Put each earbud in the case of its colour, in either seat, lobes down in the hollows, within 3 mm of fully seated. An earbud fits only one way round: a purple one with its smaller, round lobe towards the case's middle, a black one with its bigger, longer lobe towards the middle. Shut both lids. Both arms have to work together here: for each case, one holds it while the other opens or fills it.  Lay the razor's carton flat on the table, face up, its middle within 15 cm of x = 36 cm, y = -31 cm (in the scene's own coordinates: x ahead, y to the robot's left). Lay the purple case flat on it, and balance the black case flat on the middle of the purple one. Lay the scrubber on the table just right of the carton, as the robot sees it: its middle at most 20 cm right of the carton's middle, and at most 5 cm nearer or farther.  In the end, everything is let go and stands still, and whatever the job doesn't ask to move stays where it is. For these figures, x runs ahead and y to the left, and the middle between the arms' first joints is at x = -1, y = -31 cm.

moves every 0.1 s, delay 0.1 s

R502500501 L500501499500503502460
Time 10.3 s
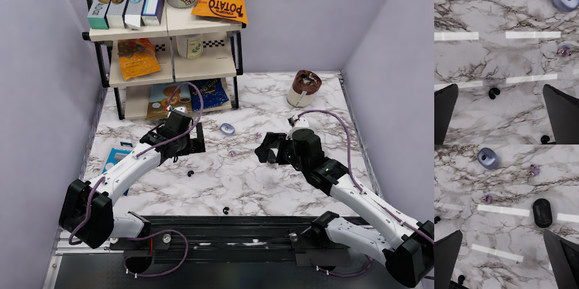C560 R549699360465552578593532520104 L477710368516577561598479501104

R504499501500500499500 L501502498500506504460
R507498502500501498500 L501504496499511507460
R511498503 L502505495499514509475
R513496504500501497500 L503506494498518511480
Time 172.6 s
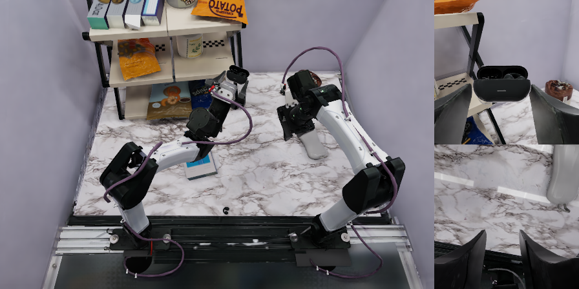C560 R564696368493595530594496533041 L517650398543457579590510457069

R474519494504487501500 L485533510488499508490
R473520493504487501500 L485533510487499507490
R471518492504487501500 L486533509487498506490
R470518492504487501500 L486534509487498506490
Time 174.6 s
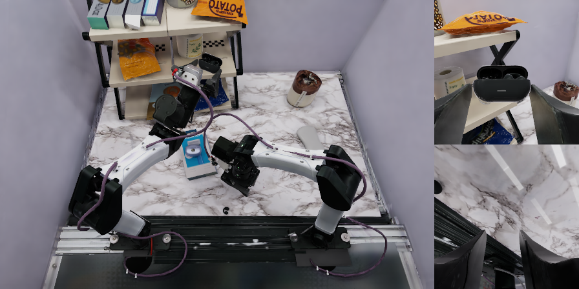C560 R527725332499600503552498586041 L497638397543460581589506456069

R458506486502492504500 L485539512489496501490
R463506487502493504500 L487540513489496501490
R468505488501494503500 L490539512489496502490
R471503492502496504500 L491539513489497502490
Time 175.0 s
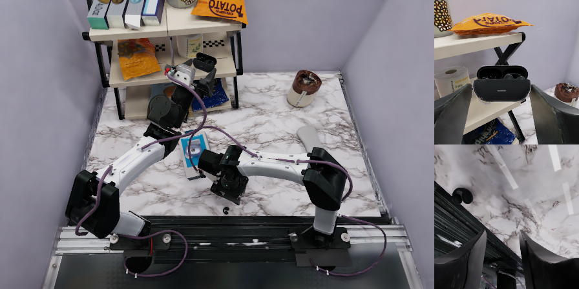C560 R519728325501600501541499591041 L493637396542459581590504456069

R471501493502497505500 L491540513489497502490
R475501494502497504500 L491540514489496502490
R477501495502498504500 L493541514489496502490
R479500498502499504500 L495541514489496502490
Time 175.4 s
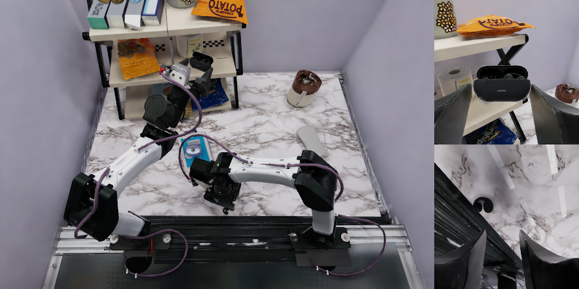C560 R514730321501600500536500593041 L490636396541459581590504456069

R482500499502500504500 L495541514489496502490
R483499499501500504500 L494541514489496502490
R483499499501500504500 L494541514489496502490
R483499499501500504500 L494541514489496502490
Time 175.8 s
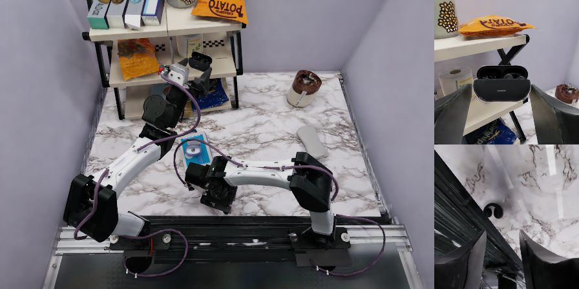C560 R512731319501600499533500594041 L489636396541459581590503456069

R485499500502500504500 L495541515489496502490
R487498502502501504500 L496541515489496502490
R488497504502502504500 L497542515489496502490
R489497505502502504500 L498542515489496502490
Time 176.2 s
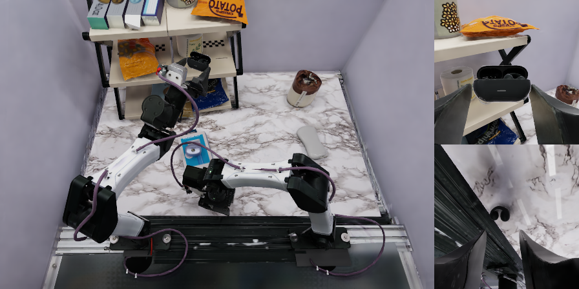C560 R511731318502600499531500595041 L489636396541458581590502456069

R489497505502502504500 L497541515489496503490
R489497505502502504500 L498541515489496503490
R490498505502502504500 L497537514490496502490
R492499504502502503500 L498528512492497502490
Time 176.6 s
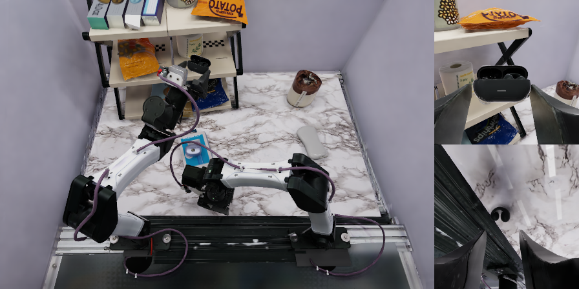C560 R509730318500600500532500595041 L489641397541463583590502457069

R495500503502502502500 L498519510495497501490
R497500503 L498509506498498500490
R497500503 L499501502
R498500502 L499497500
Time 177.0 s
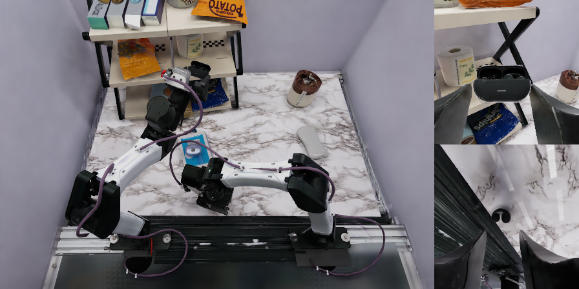C560 R509730318499600500533500594041 L488647399540469586591501459069

R499500502 L499495499
L500495499
L500495499
L500495499
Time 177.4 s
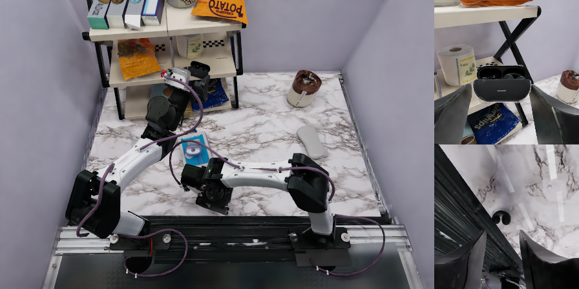C560 R508730319498600500534500594041 L488647400539468586591501459069

L500496499
L500497499
L501498499
hold
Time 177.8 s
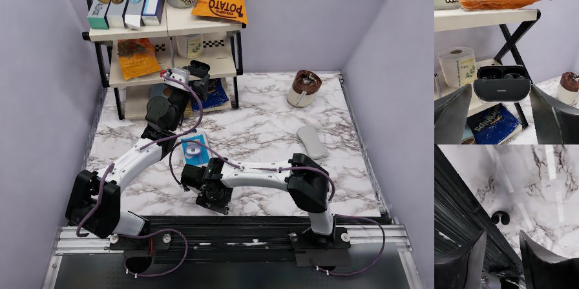C560 R508730319499600501534500594041 L488646399539467586591501459069

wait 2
R502507497499503500500
R504512495499505500500
R505516493499507500500
R508519493499505499500
R507517494499504499500
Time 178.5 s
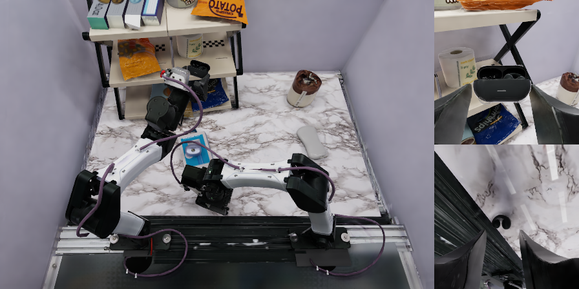C560 R508733318498600501538500593041 L488646399539467586591501459069

R504515496
R503515496
R504516496
R506515495
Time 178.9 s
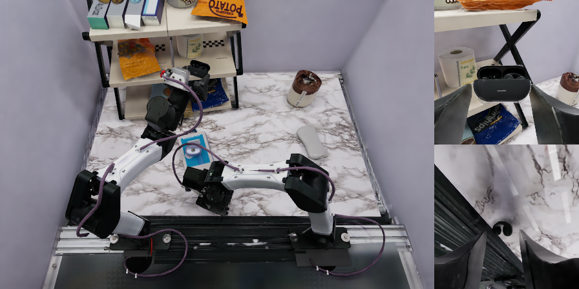C560 R508735319496600502539500592041 L488646399539467586591501459069

R507515495499500497500
R508513495499500497500
R508512495499500497500
R508511495499500497500
